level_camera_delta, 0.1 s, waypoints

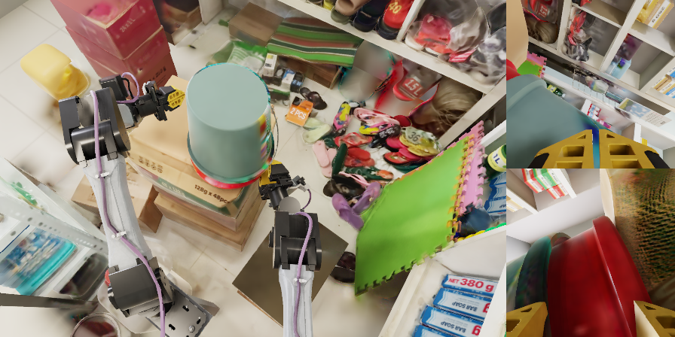R 49 886 418, -28 -1 96, -35 93 -9, 51. L -213 743 588, 85 15 50, -10 -89 44, 0. Camera 702, 0 91 42, 100 0 0

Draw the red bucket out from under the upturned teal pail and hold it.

R479454516506476496499 L475514504506492501500
